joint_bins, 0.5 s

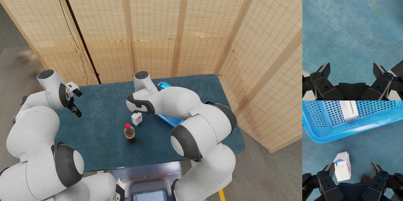R joints 19 7 7 -128 0 134 41, 477 -16 181, -2 0 -100, -86 -50 2, 71. L joints 12 -14 6 -137 2 123 15, 437 392 277, 0 0 -100, -68 -73 0, 85. Camera -97 -27 1148, 55 -3 -83, -7 -100 -1

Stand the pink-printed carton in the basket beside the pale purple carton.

133 140 133 135 124 132 117 212 128 128 128 128 128 128 128 254
